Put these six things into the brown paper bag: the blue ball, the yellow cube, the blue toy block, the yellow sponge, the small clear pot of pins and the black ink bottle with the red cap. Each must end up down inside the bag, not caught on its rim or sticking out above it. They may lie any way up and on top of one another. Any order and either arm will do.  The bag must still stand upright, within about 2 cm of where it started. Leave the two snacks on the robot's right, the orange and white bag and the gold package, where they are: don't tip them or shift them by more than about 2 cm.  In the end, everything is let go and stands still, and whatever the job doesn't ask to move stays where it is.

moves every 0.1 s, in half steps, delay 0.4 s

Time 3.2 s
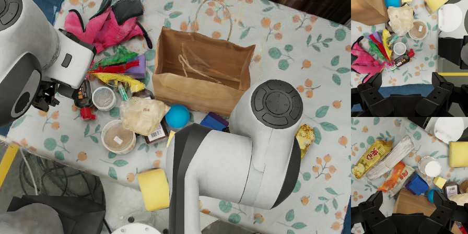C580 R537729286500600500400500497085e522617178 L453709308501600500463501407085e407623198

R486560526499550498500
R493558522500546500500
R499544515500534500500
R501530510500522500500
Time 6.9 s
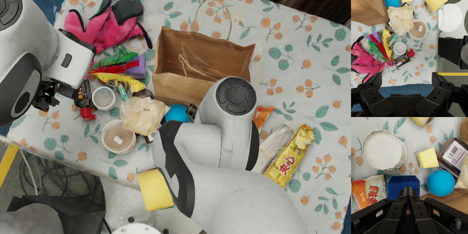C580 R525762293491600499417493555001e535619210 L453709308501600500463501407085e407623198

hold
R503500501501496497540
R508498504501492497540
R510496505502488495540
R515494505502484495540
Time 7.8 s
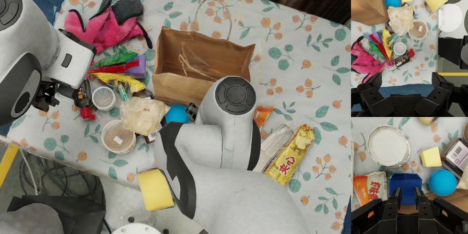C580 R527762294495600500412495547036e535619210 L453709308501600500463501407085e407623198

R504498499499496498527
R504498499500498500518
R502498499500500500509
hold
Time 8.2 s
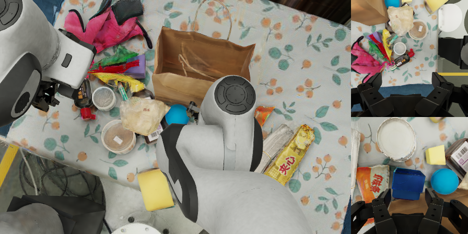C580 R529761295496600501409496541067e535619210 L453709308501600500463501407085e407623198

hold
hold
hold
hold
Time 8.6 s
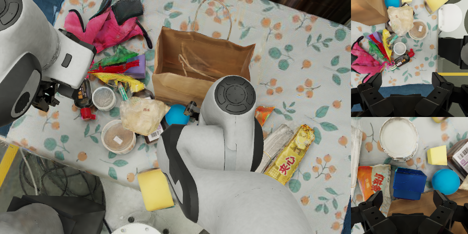C580 R529761295497600501409496541085e535619211 L453709308501600500463501407085e407623198

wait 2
R500516500
R498532501
R498544501
R497542503
R499528504
R499522504
R499514504500500500460
R499506504500500500460
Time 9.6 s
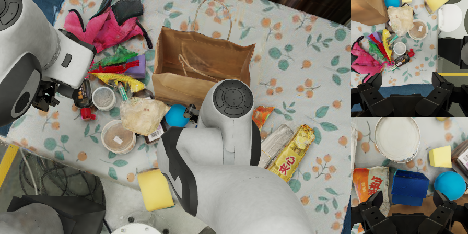C580 R529768294497600501409496541085e535621215 L453709308501600500463501407085e407623198

R499500504502500499460e488500502
R501500502502500499460e487500500
R497502499500500500460
R502502499500500500460
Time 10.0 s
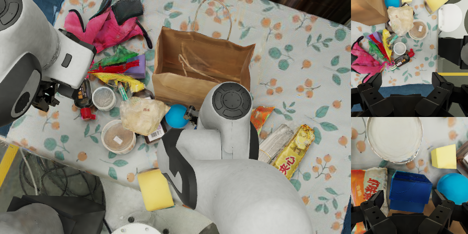C580 R529771294497600501409496541067e535622218 L453709308501600500463501407085e407623198

R504502501500500500460
hold
hold
hold
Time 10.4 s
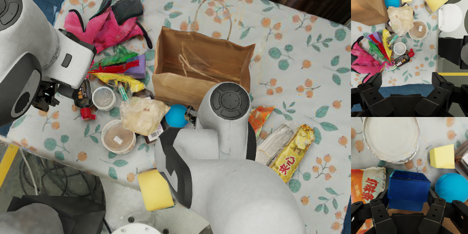C580 R529771295497600501409496541062e534622218 L453709308501600500463501407085e407623198

hold
hold
R499474498
R499448496
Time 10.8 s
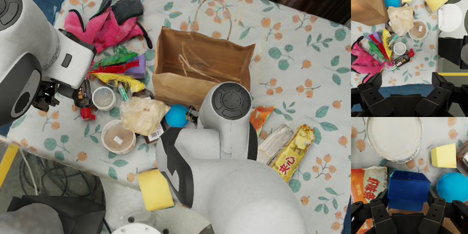C580 R529771295497600501409496541062e534622218 L453709308501600500463501407085e407623198

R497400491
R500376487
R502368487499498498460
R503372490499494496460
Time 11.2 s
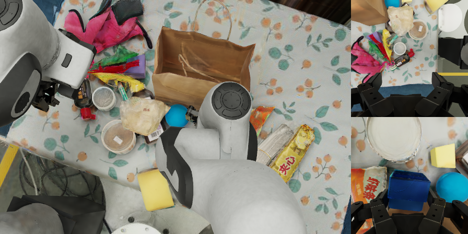C580 R528764294496600502409496541061e535620210 L453709308501600500463501407085e407623198

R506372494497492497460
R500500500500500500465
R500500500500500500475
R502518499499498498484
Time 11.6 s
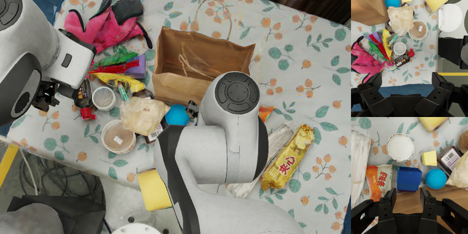C580 R528742293497600502408496539035e536616196 L453709308501600500463501407085e407623198

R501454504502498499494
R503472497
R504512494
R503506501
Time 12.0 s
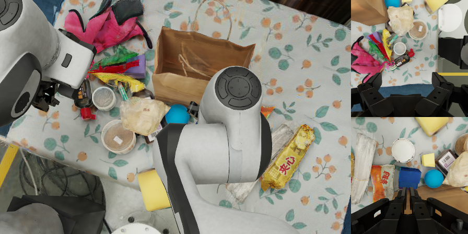C580 R527736293497600502407497537001e537615190 L453709308501600500463501407085e407623198

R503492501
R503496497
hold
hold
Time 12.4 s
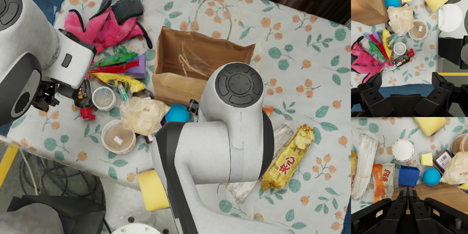C580 R527735293497600502407497537001e537615188 L453709308501600500463501407085e407623198

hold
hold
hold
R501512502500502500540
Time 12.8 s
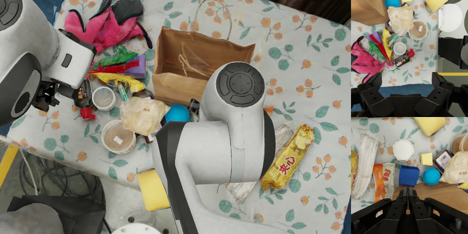C580 R528735293497600502407497537001e537615188 L453709308501600500463501407085e407623198

R501526502500504500540
R501544502500508500540
R499550503499508503540
R497556503499508503540
R498562505501506502540
R497570503500504500540
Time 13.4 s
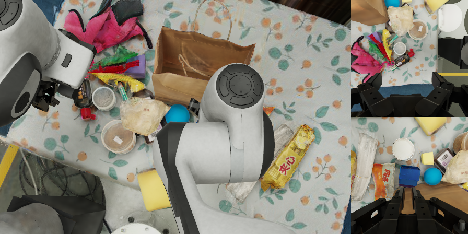C580 R528740293497600501408497540022e537616191 L453709308501600500463501407085e407623198

R494570502500502500536
R493560505501500502527
R495552504501500502518
R496542501501500502509
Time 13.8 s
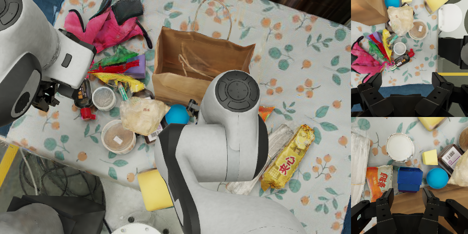C580 R528753293497600501410496543058e536617201 L453709308501600500463501407085e407623198

R497536503
R494530502
R496528501
R497522503
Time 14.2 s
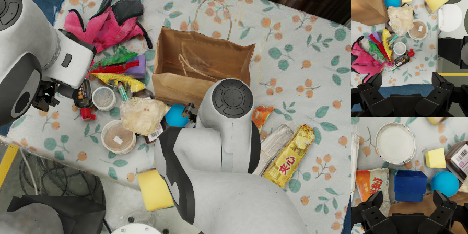C580 R528764293496600501410496543085e534620211 L453709308501600500463501407085e407623198

R497516503
R497506503500500500460
R496502501500500500460
R498500501500502500460
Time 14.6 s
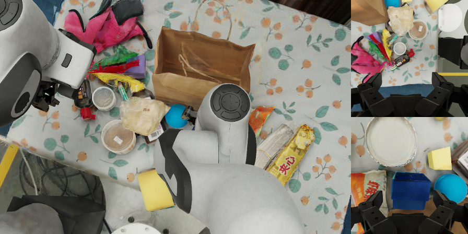C580 R527770293496600501410496543085e534622216 L453709308501600500463501407085e407623198

R498500501500502500460
R498500501500500500460
R498502501500500500460
R498502501500500500460
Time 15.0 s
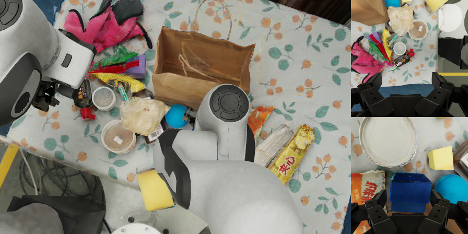C580 R527771294496600501410496544062e533622218 L453709308501600500463501407085e407623198

R499474498500500500460
R499446496
R497402491
R497380486
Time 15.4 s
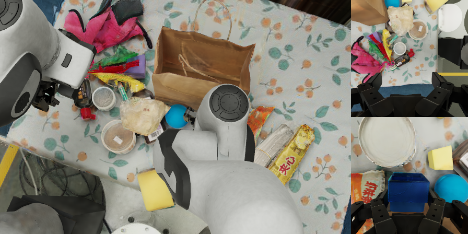C580 R527771294496600502410496544061e534621216 L453709308501600500463501407085e407623198

R500372487499496498490
R503372490497494499490
R506372494497492499490
R507370495497490499490
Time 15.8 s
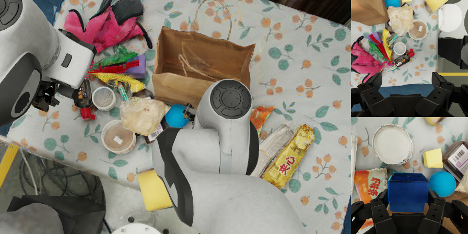C580 R526755293496600502410495543061e535618203 L453709308501600500463501407085e407623198

R509370495499488496490
R507372495499488496490e484504442
R512384521499488496490e479502482
R513394544497488499490
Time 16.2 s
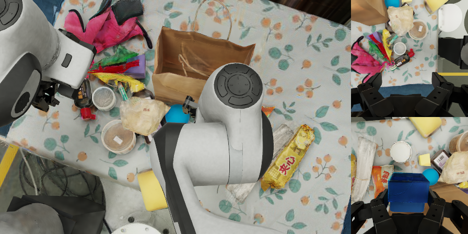C580 R527728292497600501408496538061e537615184 L453709308501600500463501407085e407623198

R517442590496488499490
R518482617497488499490
R489512614497490497490
R463508594499490498490
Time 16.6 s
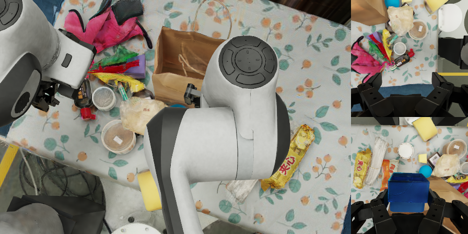C580 R528704296499600501404498529061e535616180 L453709308501600500463501407085e407623198

R453492555499492498490
R469494532
R494500513
R501498504
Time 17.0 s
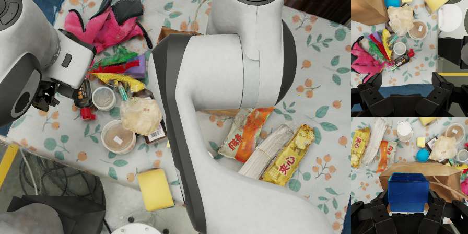C580 R525703319499600500402499521061e535617199 L453709308501600500463501407085e407623198

R501494497
R501494497
R501496497
R503496497
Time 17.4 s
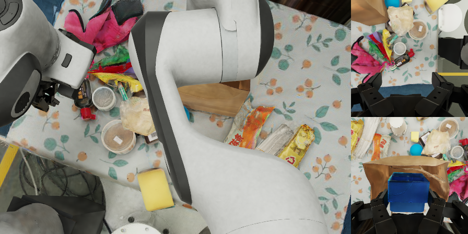C580 R522703323500600499402500520061e534618205 L453709308501600500463501407085e407623198

R501496497
hold
hold
hold
hold
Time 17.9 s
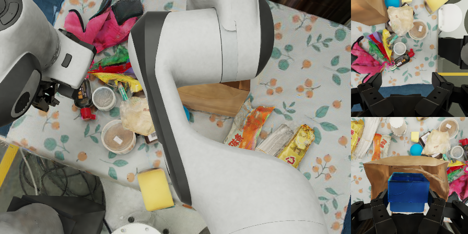C580 R522703322500600499402500520061e534618205 L453709308501600500463501407085e407623198

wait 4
R501524502
R501546502
R501580502
R501594504500498500490
R501608502
R499616503498498501490
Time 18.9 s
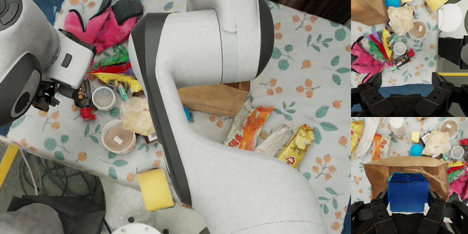C580 R522707322500600499402500520061e534618206 L453709308501600500463501407085e407623198

R498620501496500501490
R499618503494500502490
R500600500
R500584500496500501490
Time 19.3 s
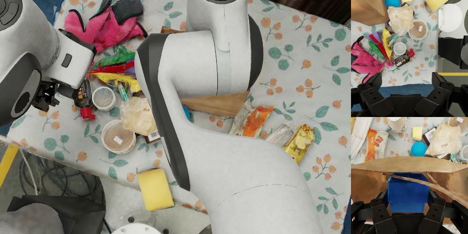C580 R522732322500600497402500519061e534621214 L453709308501600500463501407085e407623198

R499560498
R500548500
R501536502
R500530500
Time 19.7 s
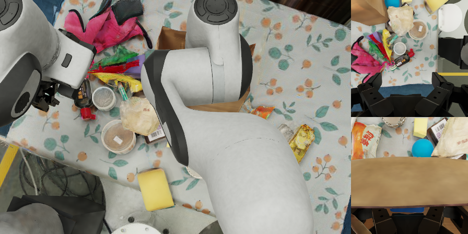C580 R522750321499600495402500519061e534625223 L453709308501600500463501407085e407623198

R501516502500500500514
R501504502500500500509e486502503
R501498502500500500509e485500499
hold
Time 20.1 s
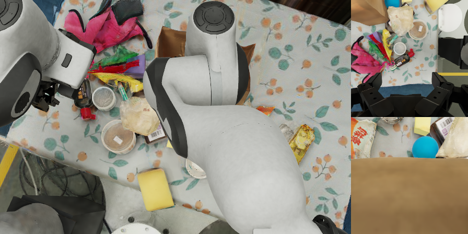C580 R522759321499600494402500519061e533627228 L453709308501600500463501407085e407623198

hold
hold
hold
hold
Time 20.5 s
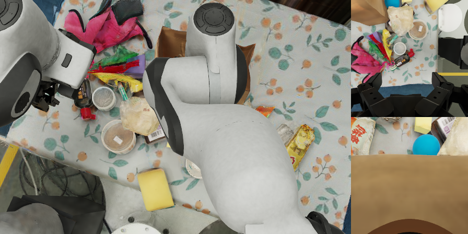C580 R522759321499600494402500519070e532628228 L453709308501600500463501407085e407623198

hold
hold
hold
hold
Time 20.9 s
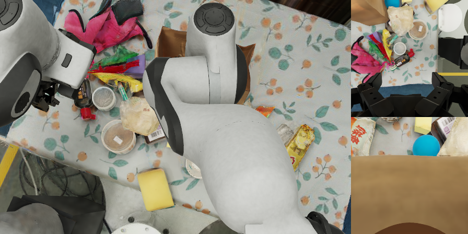C580 R522759321499600494402500519070e532628228 L453709308501600500463501407085e407623198

hold
hold
hold
R501472502
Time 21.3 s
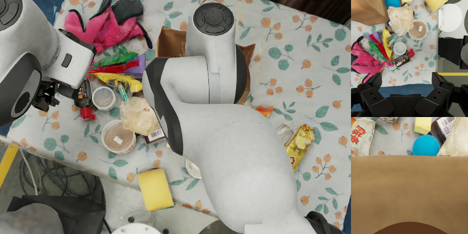C580 R522759321499600494402500519070e532628228 L453709308501600500463501407085e407623198

R501446502
R501402504504500499500
R501384502
R503376501506500498500
R503376503
R509378497503500497500
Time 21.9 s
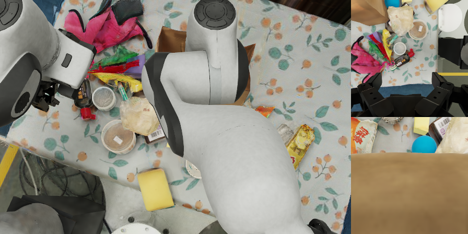C580 R522746322499600496402500519070e533624222 L453709308501600500463501407085e407623198

R512378487503500497500
R530414453504476499500
R547450424500454500500
R522492405500448500480 L496516508500510500477
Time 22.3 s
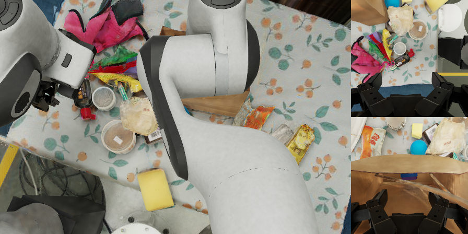C580 R522723323499600498402500519070e534619210 L453709308501600500463501407085e407623198

R482502407502448499480 L493534515500520500477
R433514407502448499484 L487560528500534500480
R427520407502448499493 L485572535500542500490
R439538424502448499500 L484578538500546500500
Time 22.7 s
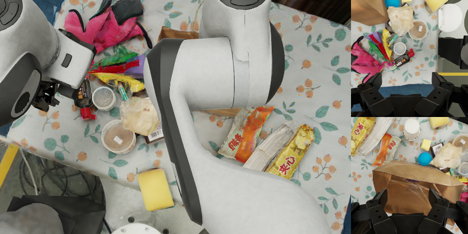C580 R529710310499600499400499492066e536616195 L453709308501600500460501408082e407622200

R448550436502450499500 L482580540500548500500
R468576458500450500500 L484580538500548500500
R480592473500448500500 L484582533502548499500
R495612491503448501500 L490584525502548499500
